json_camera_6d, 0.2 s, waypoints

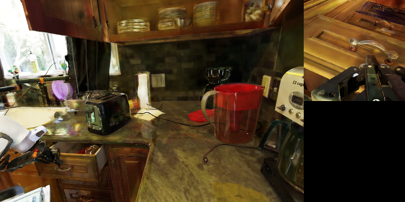R -465 312 745, 43 71 56, -89 42 15, 0. Camera 606, -6 -96 -29
{"arm": {"position": [-0.465, 0.312, 0.745], "rotation": [0.127, 0.565, -0.815, -0.894, 0.421, 0.152], "gripper": 0.000}}

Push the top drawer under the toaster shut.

{"arm": {"position": [-0.443, 0.282, 0.824], "rotation": [0.052, 0.816, -0.575, -0.873, 0.317, 0.371], "gripper": 0.000}}
